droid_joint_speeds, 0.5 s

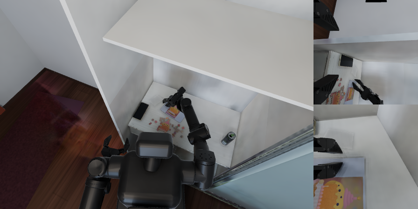R joints -49 -11 30 -48 -106 34 -50, 642 -78 22, 38 32 -87, -48 -73 -48, 24. L joints 71 7 10 -143 11 -9 -8, 270 237 169, 96 -14 -24, -14 -99 1, 108. Camera -159 -11 1302, 52 1 -85, 5 -100 2

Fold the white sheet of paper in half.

[-0.05, -0.05, 0.19, 0.01, -0.17, -0.08, 0.05, 0.78, 0.00, 0.00, 0.00, 0.00, 0.00, 0.00, 0.00, 0.00]
